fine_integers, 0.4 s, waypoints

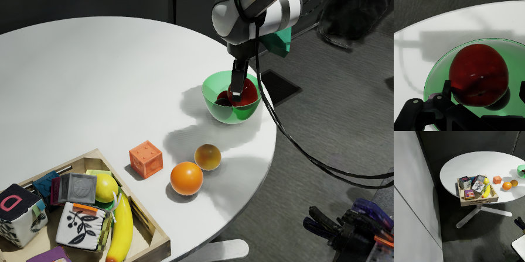R 586 -322 79, 0 0 -100, -39 92 0, 84. Camera 121 525 824, 42 -60 -68, -82 -57 0
58602,-32185,7893,-6193,30743,52,8436

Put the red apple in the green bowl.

58389,-32028,8224,-6225,30786,-12,8435
